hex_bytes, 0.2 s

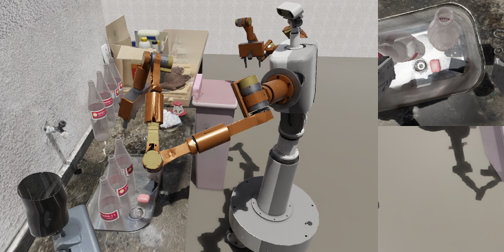R 427 694 1729, 19 97 -15, -86 23 45, 84. L -235 588 896, -33 94 10, 29 0 96, 60. Base. Head 36 38. Camera 862, 0 56 83, 100 0 0

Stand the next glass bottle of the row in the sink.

done
